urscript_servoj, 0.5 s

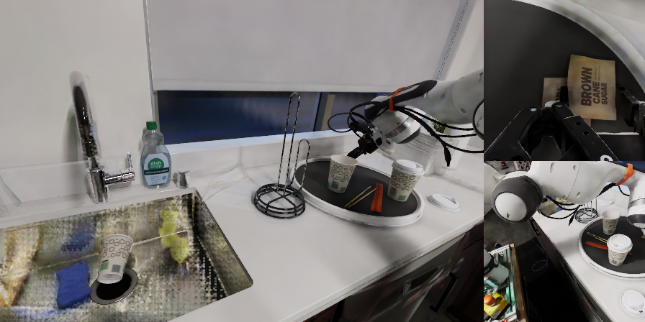R joints -18 62 -5 -57 44 133 104, 827 -225 35, 45 32 -83, 49 -87 -6, 49. Camera 112 534 421, 85 -34 -40, -34 -94 7
servoj([-0.3207, 1.0851, -0.0787, -1.0004, 0.7720, 2.3129, 1.8151])
rq_move(108)

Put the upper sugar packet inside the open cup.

servoj([-0.3270, 1.1013, -0.0739, -0.9707, 0.7704, 2.3004, 1.8216])
rq_move(153)
